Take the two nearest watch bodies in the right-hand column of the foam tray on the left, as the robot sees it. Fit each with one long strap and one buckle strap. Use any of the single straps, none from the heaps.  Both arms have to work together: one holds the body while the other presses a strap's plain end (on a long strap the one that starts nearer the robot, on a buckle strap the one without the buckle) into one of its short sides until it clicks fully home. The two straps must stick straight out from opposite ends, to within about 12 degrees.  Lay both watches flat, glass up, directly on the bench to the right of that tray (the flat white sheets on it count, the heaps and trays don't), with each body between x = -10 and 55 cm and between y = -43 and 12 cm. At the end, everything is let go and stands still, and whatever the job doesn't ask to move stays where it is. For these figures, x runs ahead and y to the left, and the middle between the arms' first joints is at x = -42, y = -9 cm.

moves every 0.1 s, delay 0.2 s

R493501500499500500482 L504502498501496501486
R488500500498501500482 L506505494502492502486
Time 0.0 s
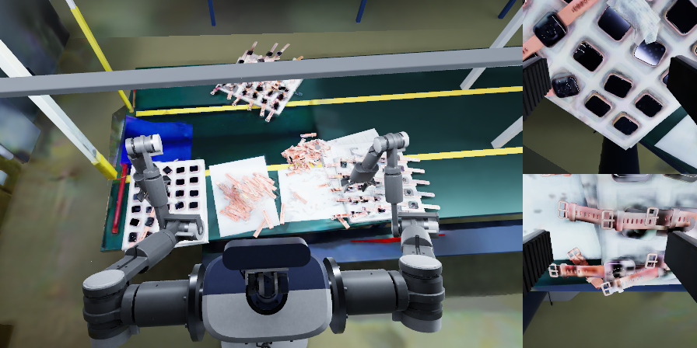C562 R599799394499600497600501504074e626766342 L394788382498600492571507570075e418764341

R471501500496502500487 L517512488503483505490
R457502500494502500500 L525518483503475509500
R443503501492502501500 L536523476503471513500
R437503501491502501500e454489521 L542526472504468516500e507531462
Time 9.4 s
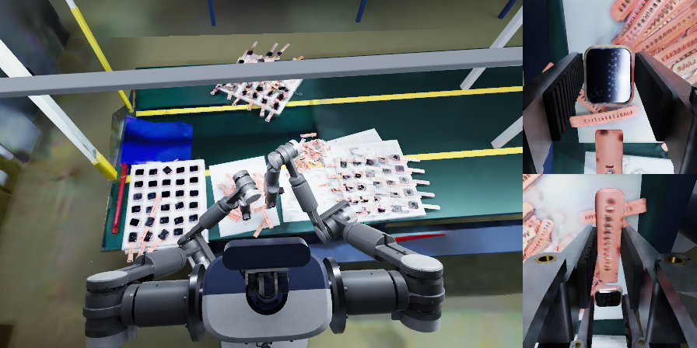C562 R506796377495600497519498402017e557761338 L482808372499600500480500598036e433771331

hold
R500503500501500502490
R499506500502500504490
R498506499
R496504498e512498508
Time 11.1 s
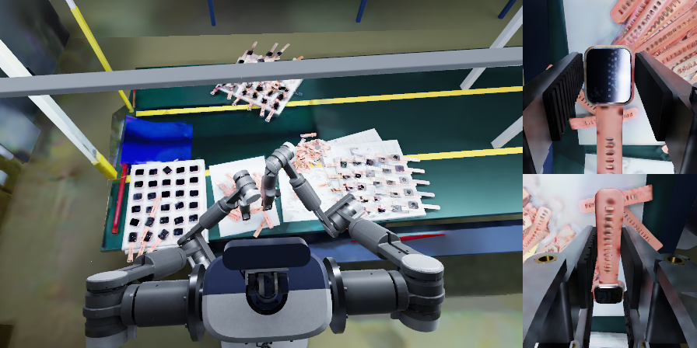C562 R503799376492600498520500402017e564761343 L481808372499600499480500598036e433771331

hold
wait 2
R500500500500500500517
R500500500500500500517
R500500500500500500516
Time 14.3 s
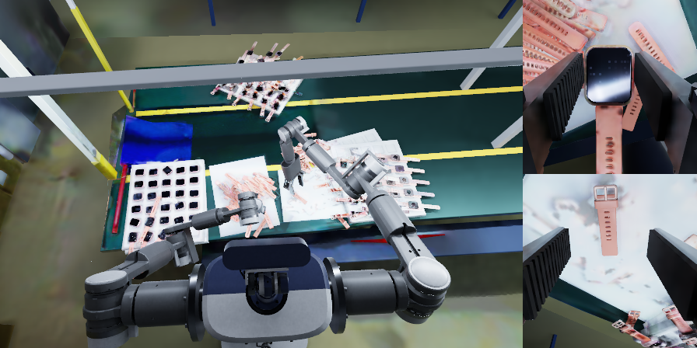C562 R541815404523595479569500573054e579730366 L492807376508597524595500468035e419768339

L502501504505541497490e473507496
L504501502502535496490
L501500503501524497490
L498499505501514499490e499506493
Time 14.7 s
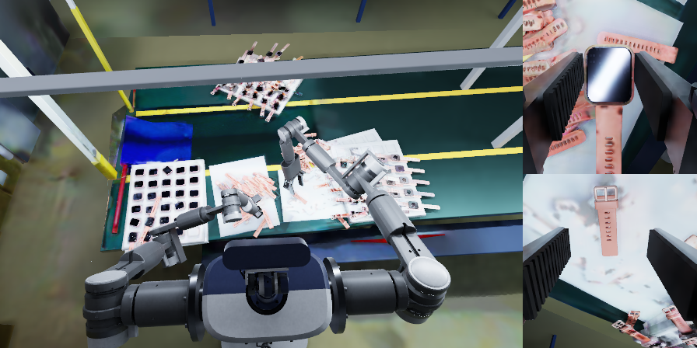C562 R540815404523595479569500573054e579730366 L496807376528594519554501416035e407770339

L498500503501506500490e507510489
L503501498
hold
hold
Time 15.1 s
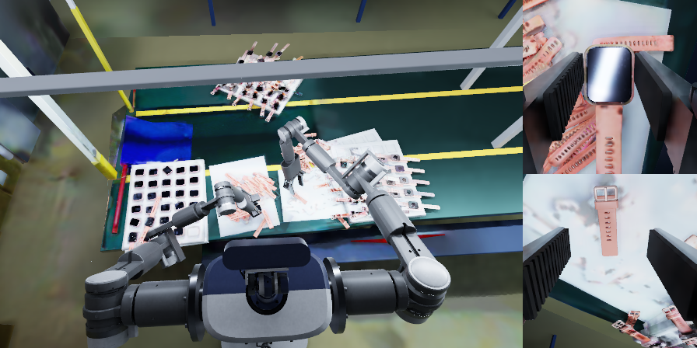C562 R540815404523595479569500573054e579730366 L495807378533593515537502407035e404770338

hold
R502505498500499500482
R503510495500498500482
R507521491500496500487
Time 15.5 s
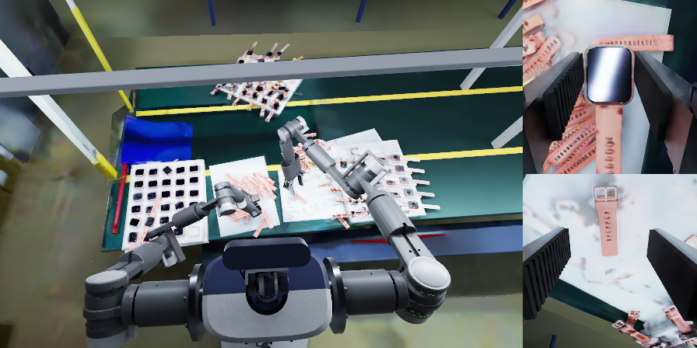C562 R540815404523595479568500573052e579731366 L495807378533593515537502407035e404771338

R510528488500495500500
R510524489500497500500
R507517493
R504512496
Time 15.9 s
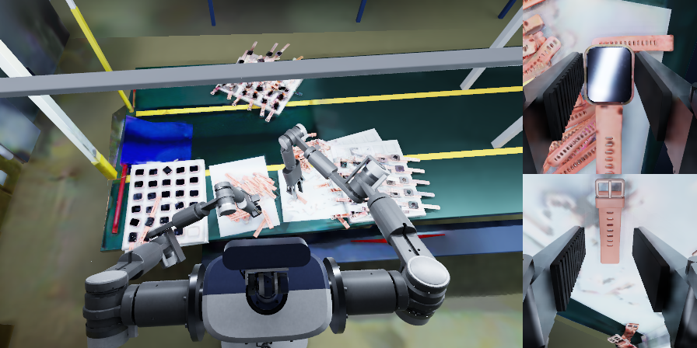C562 R543823401524595481564500577034e583737365 L495807378533593515537502407035e404771338

R503509497
R502505498500499500465
R501502499500499500465
R500501500500500500477
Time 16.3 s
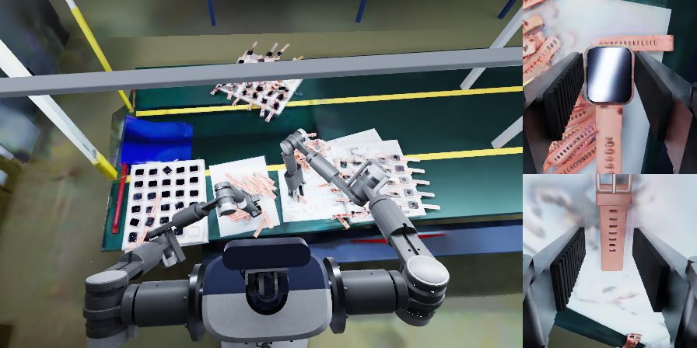C562 R544827399523595481564500577029e585740363 L495807378533593515537502407035e404771338

R500500500500500500484
R500500500500500500484
R500500500500500500484
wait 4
R500494500
R500487500
R500472501 Le509507492
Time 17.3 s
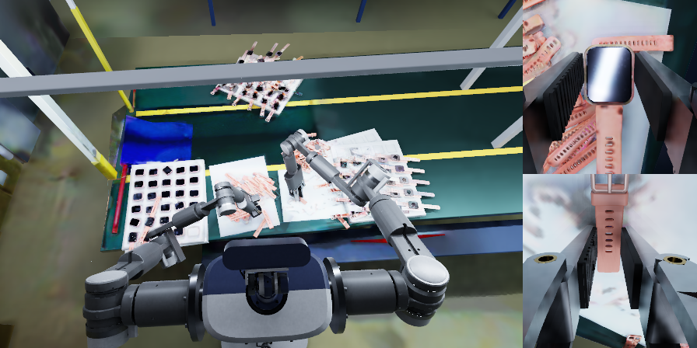C562 R545827399524595481563500577017e586740364 L495807378533593515537502407035e405771338

R500459502 Le511509489
R493455500500516500490 L502499498
R487457497500531500490
R482476494500539500490
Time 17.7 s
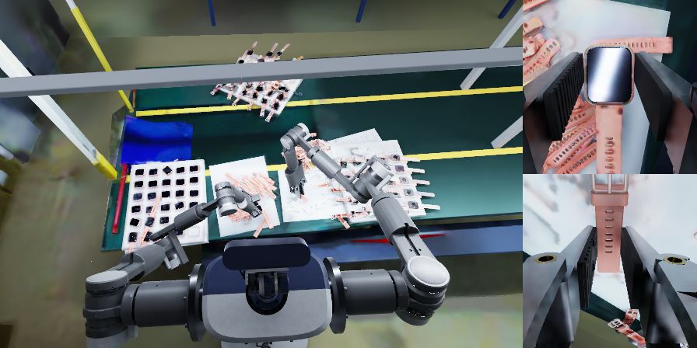C562 R544815398523595479567500574017e587737365 L496807378533593515537501407035e407773336

R480493493500545500490 Le509507491
R479500490499547500490 Le510507490
R479501490499546500490 L502500499
R480501490499546501490
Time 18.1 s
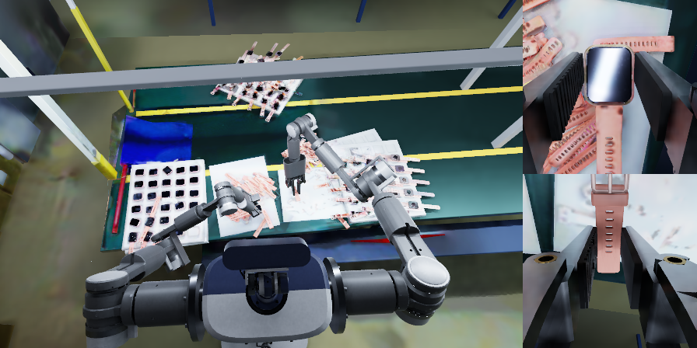C562 R537806396508595470598498521017e587737365 L496807378533593515537502407035e408773335

R480501490499546501490e509540479
R481502490499546501490e505544475
R479502489499547501490
R481502490499540501490 Le505504494
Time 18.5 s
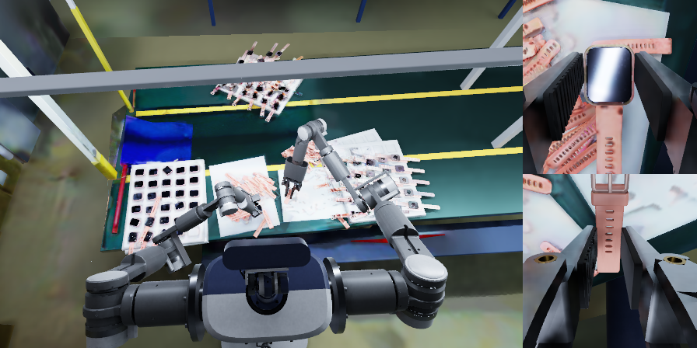C562 R528806392486595472587498451017e591749359 L496807378534593515537501407035e409774334

R482502490500534501490 Le505504494
R479502490500525501490
R475502489500516501490
R478500491500507501490
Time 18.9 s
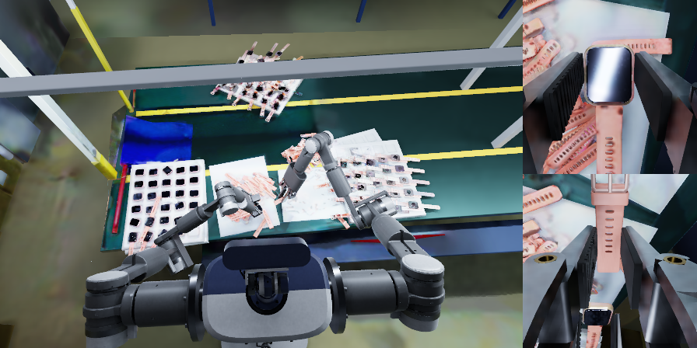C562 R521806388473595483546498411017e591763350 L496807378534593515537501407035e411775333

R482499492
R491500496
R497500499
hold
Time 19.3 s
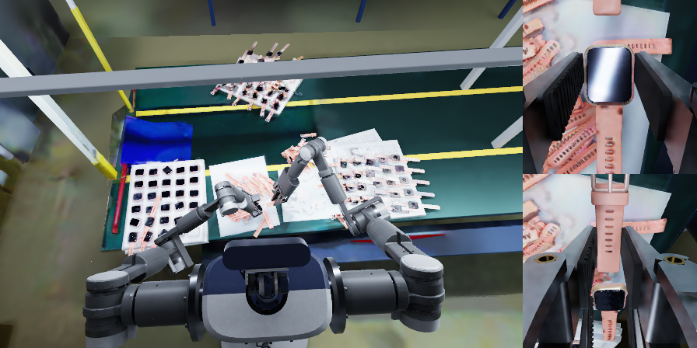C562 R513806385470594486537498407017e586766346 L496807378534593515537501407035e411775332

hold
R499501499
R497501498501499500490
R494501498
R492500497
R492500497
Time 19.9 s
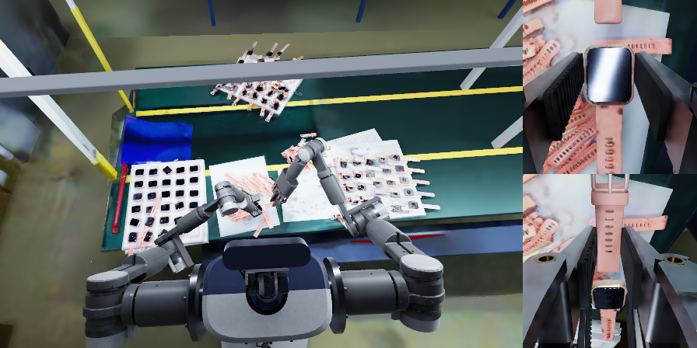C562 R512806384470594487537499407017e585767345 L496807378534593515537501407035e411775332

R491500497
R491500497
R491499497
R493499497
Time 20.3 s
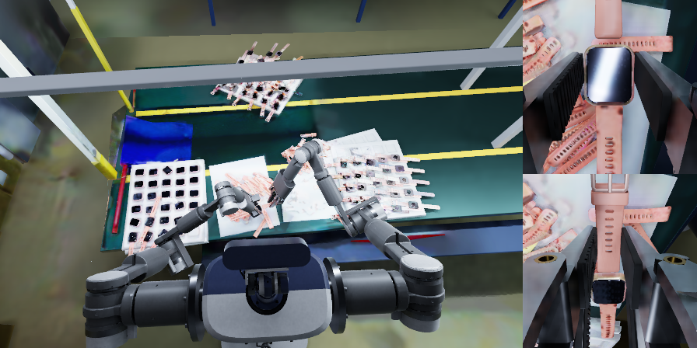C562 R509806383470595487538499407017e583767345 L495807378533593515537502407035e411775332

R493499497
R499500500
R504500501
R506500502
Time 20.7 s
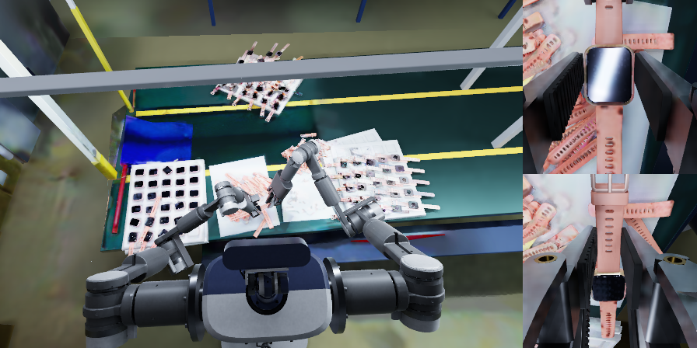C562 R507807383471595487537499407017e582767345 L495807378532594515538501407035e411775332

R507500502
R505500502
hold
hold
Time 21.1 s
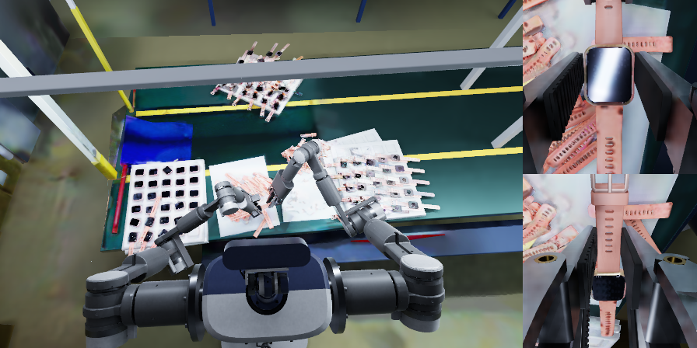C562 R508806383470594487538499408017e583767345 L496807378533593515537501407035e411775332

hold
R500500500500500500517
R500500500500500500517
R500500500500500500516
R500500500500500500505
